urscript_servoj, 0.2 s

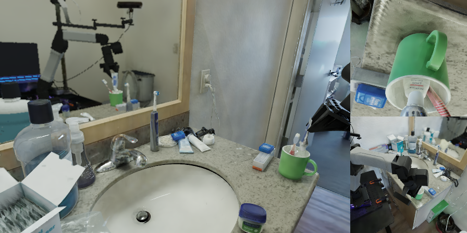R joints -46 117 114 -73 -20 113, 388 -262 173, 40 8 -91, -38 92 -9, 32. Camera 244 434 396, 68 -65 -34, -68 -73 4
servoj([-0.7987, 2.0502, 1.9954, -1.2773, -0.3449, 1.9780])
rq_move(146)

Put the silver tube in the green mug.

servoj([-0.8014, 2.0305, 1.9002, -1.1794, -0.3482, 1.9759])
rq_move(163)
